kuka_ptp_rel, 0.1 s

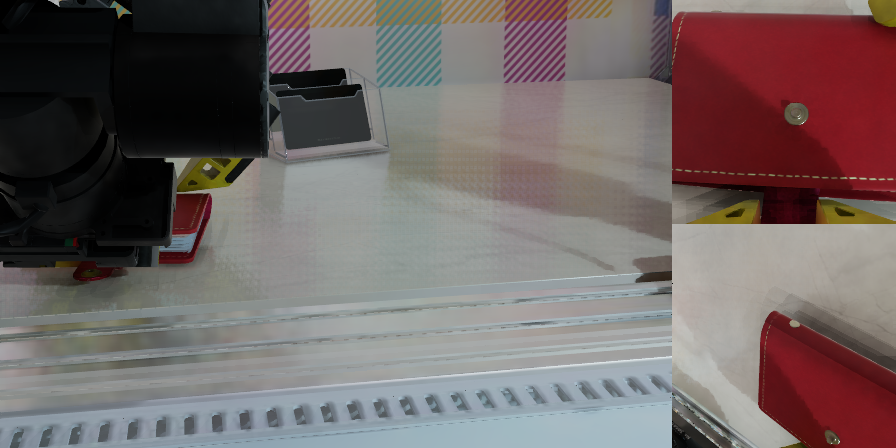R joints 58 108 67 -16 -22 62, 184 110 67, -6 62 -79, 4 -79 -62, 92. L joints -96 89 25 -28 -49 -89, 108 121 16, 75 -6 -66, -10 -99 -3, 19. Camera -390 60 180, 94 -14 -30, -15 -99 -1

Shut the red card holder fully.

R: PTP_REL {A1 -0.14, A2 0.08, A3 0.14, A4 -0.11, A5 -0.26, A6 -0.17}
R: GRIP(92.3)
L: PTP_REL {A1 -0.05, A2 0.08, A3 0.01, A4 0.00, A5 -0.08, A6 -0.11}
L: GRIP(8.8)
